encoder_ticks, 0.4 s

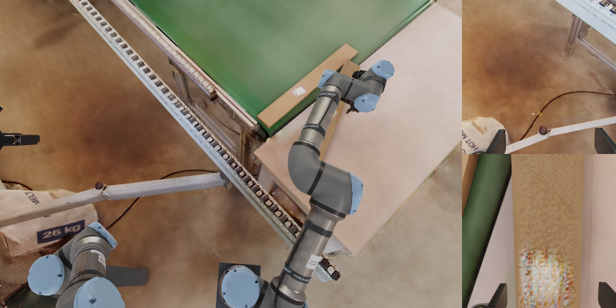R joints -113 -155 -26 -87 102 -1, 782 -730 496, 11 18 -98, -38 -90 -21, 88. L joints -43 -53 -110 -87 70 41, 371 368 852, 49 1 -87, 2 -100 0, 87. Camera 21 -275 1606, 41 2 -91, 6 -100 0
761,281,1749,1063,3210,2042,88,1554,1446,801,1064,2842,2519,87

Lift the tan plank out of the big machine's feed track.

765,276,1717,1100,3210,2047,88,1554,1446,801,1064,2842,2519,87
